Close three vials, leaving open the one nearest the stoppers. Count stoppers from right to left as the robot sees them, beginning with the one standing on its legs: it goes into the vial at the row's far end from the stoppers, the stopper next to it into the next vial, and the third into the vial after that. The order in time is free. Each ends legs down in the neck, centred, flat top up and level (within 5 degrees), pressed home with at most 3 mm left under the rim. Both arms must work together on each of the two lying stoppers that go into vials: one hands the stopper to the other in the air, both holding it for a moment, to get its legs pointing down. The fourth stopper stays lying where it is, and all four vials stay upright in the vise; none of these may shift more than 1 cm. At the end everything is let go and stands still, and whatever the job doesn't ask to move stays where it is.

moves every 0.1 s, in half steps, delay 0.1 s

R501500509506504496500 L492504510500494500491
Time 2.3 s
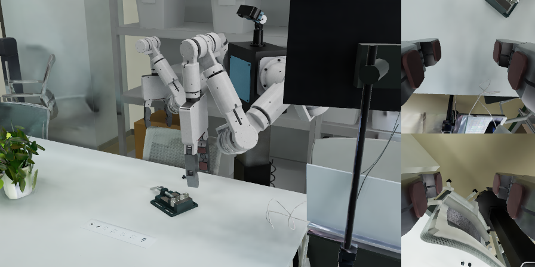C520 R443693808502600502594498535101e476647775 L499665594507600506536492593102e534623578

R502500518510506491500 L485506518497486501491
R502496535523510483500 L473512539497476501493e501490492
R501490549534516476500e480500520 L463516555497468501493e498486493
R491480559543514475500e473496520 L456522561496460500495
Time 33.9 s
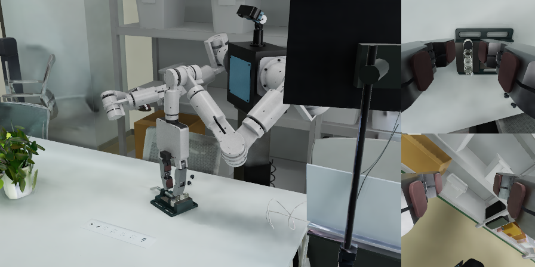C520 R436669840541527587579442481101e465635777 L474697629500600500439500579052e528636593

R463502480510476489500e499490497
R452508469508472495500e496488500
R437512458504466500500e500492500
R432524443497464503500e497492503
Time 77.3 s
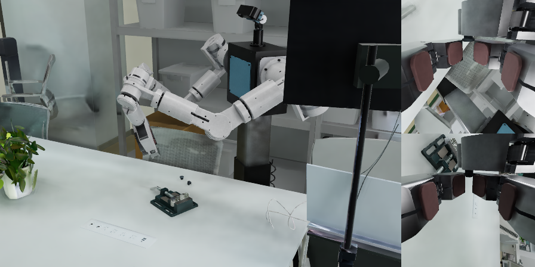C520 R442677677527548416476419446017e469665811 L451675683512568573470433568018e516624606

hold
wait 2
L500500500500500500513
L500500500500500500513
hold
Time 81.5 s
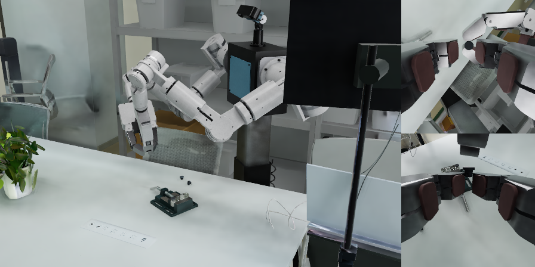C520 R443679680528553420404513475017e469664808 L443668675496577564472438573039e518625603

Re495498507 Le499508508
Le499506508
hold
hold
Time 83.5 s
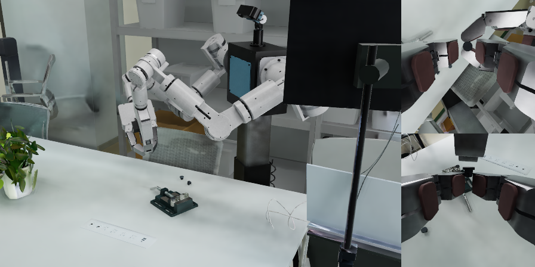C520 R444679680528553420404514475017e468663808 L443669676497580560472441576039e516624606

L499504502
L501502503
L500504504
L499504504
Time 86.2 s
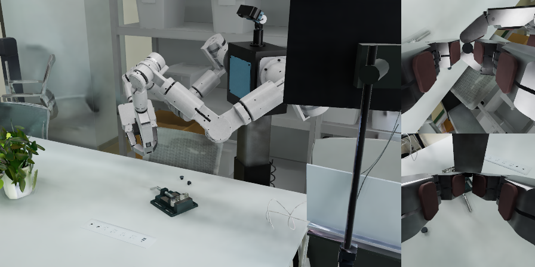C520 R444679680528553420404514475017e468663808 L443673679497580560472441576033e517627608

hold
hold
L499500502
L499500504
L499502502500500500495
L499502502500500500495
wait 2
L499500502500500500495
L499500502500500500495
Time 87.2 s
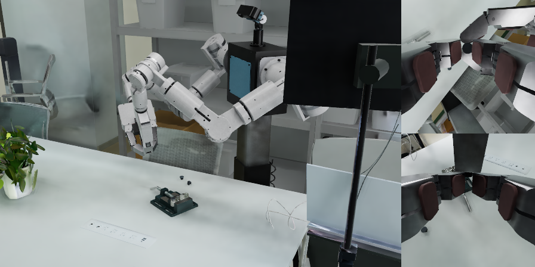C520 R443679680528553420404514476017e468663809 L443673680497580560472442576021e516626608

hold
hold
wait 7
R502500501500500500506
R502500501500500500506
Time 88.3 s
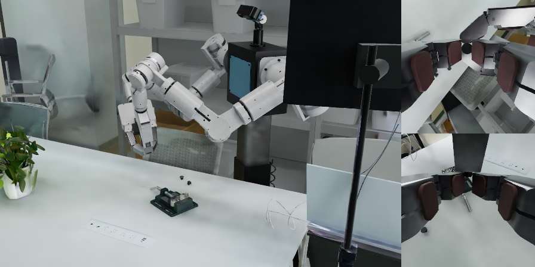C520 R443679680528553420404514476021e468663809 L443673680497580560472442576021e516626608

hold
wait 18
R497500501500500500506
R498500499500500500506
hold
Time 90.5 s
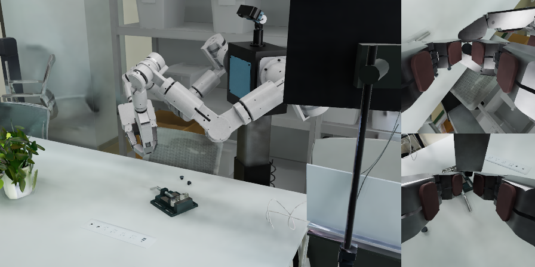C520 R443679680528553420404514476024e468663809 L443673680497580560472442576021e516626608

hold
hold
hold
hold
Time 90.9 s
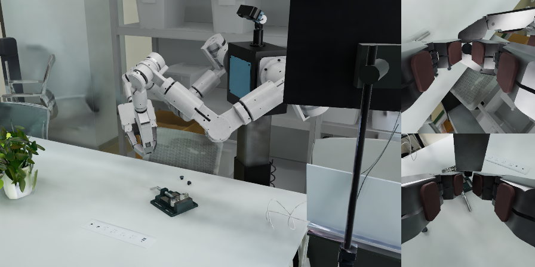C520 R443679680528553420404514476025e468663809 L443673680497580560472442576021e516626608

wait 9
R500500500500500500512
R500500500500500500512
hold
hold
hold
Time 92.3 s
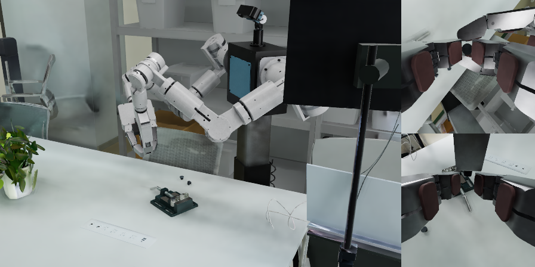C520 R443679680528553420404514476035e468663809 L443673680497580560472442576021e516626608

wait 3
R500500504500500500505
R500502506500500500505
R496500516
R494496523
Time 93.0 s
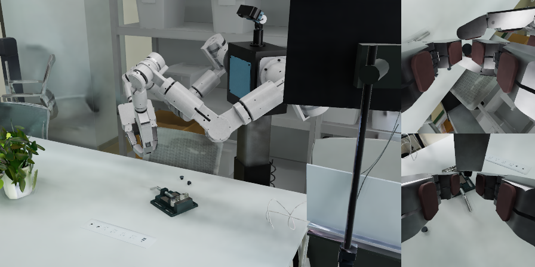C520 R443679681528553420404514475038e468663809 L443673680497580560472442576021e516626608

R485492535498498506500 L501498496
R480486544497496509500 L502498494
R464484544492486527500 L509500486494496498500
R454486543487478542500 L518504479491494497500
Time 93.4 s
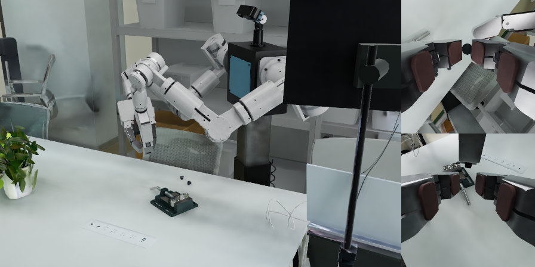C520 R439677690528553420405502469038e466663815 L444673679497581559471443577021e517627608

R446488538483470558500 L531512469484492496500
R437492532478462571500 L541520460481490495500
R433492531477460575500 L546524457476488495500
R433492533477460575500 L549528454474486495500
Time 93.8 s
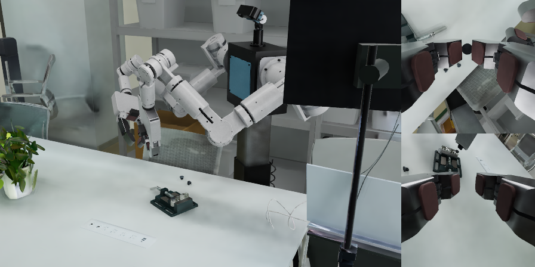C520 R428675697524553419425457450038e461659820 L451676672496587549464453581021e518629606

R442492530480466565500 L551530455474488495500
R448494526484470556500 L551530455475488493500
R464496517487478540500 L551528455475488493500
R477496511492488523500 L551528455474488495500
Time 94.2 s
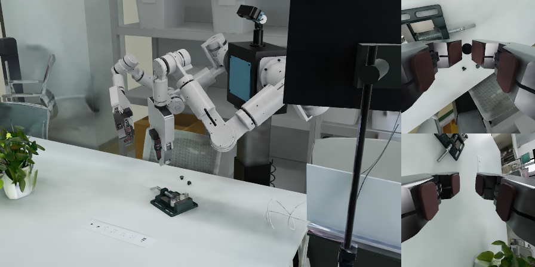C520 R415673703520551416472421445038e458656825 L463683660497596528452475584021e520633605

R490500505496494511500 L551530455474488495500
L551530455475488493500
L550530457477488494500
L547528460477490494500
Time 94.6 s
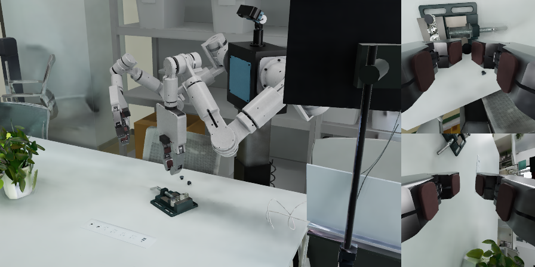C520 R414673703520550416477419446038e457655826 L474689650500600508442493581021e521636605

L542530467482492496500e507524509
L536530471488494498500e514530503
L532530478494498498500
L528530483
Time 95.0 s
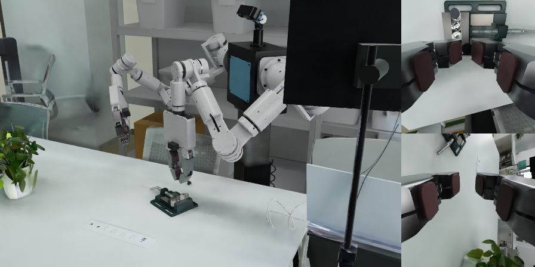C520 R414673703520550416477419446038e457655826 L482696643502600499439503579021e524641605

L524528486
L520524486
L514516490
L509510493
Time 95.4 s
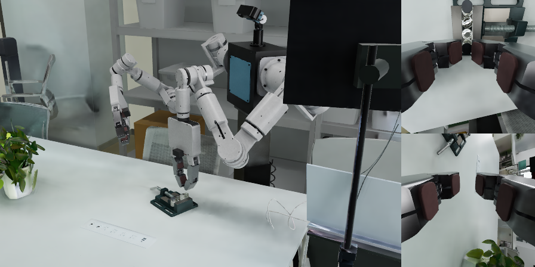C520 R414673703520550416477419446038e457655826 L486700640503600498438504579021e527645602

L506506496
L503502497e500492487
hold
hold
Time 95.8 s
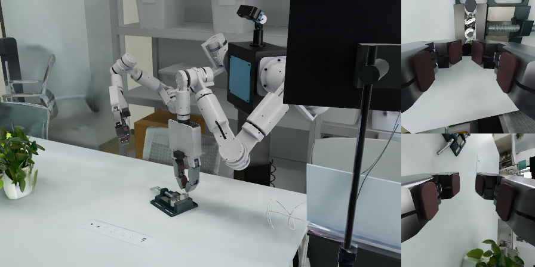C520 R414673703520550416477419446038e457655826 L487701640504600498439504579021e528644600

hold
L498500499
L495500496
L488500491505500504500
L483500489506500507500e517478455
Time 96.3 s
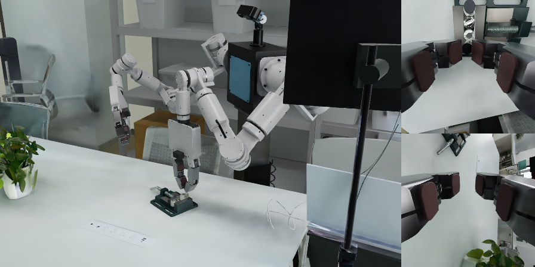C520 R414673703520550416477419446038e457655826 L486701640503600499439503579021e529641595

L484502486505498508500
L485500482505498508500e530398396
L489498479502500507500e529380404
L493498472e521424450
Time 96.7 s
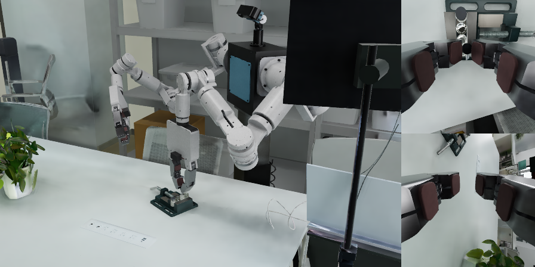C520 R414673703520550416477419446038e457655826 L482702639498600505439495579021e534626579

L498502489e509472482
L499502497
L501504498
L500506500
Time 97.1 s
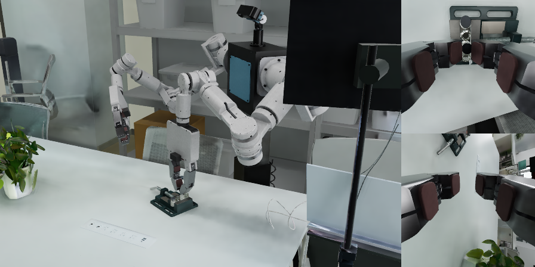C520 R414673703520550416477419446038e457655826 L482702637497600504439495579021e535617573

L500506500
L502504501
hold
hold
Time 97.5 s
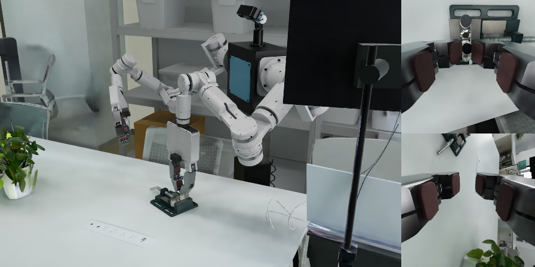C520 R414673703520550416477419446038e457655826 L482703637497600504439495579021e536617573

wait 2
L501502498502498501500e509488488
L501500496e513480483
L500500494
hold
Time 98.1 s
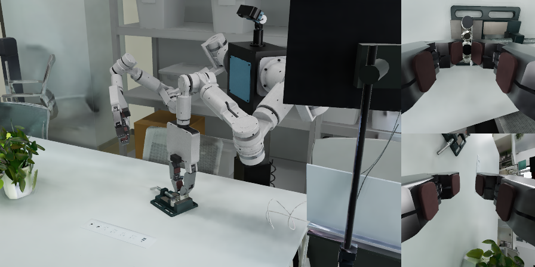C520 R414673703520550416477419446038e457655826 L482703636497600504438495579021e537615572

L500504500
L500504500
L501504503
L501506503
L500506500
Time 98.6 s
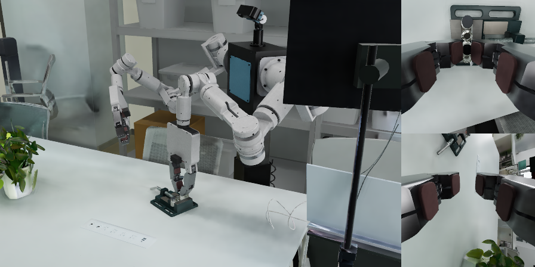C520 R414673703520550416477419446038e457655826 L482704636497600505438495578021e537615572

L500504500
L501504503
L501504503
L500504500
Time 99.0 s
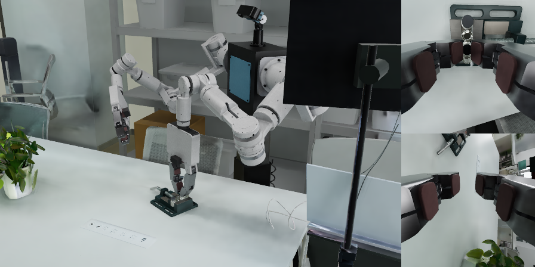C520 R414673703520550416477419446038e457655826 L482705636497600505438495578021e537616572

L500504500
L501506503
L502506501
L500504500
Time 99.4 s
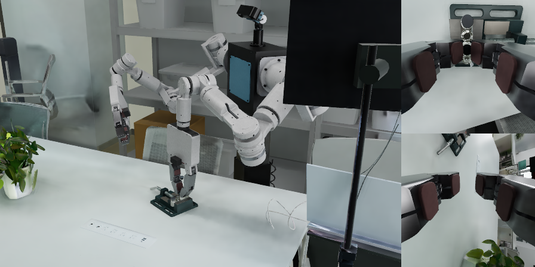C520 R414673703520550416477419446038e457655826 L482706636497600505438495578021e537616572

L499504502
L501504503
L502504501
L500504500
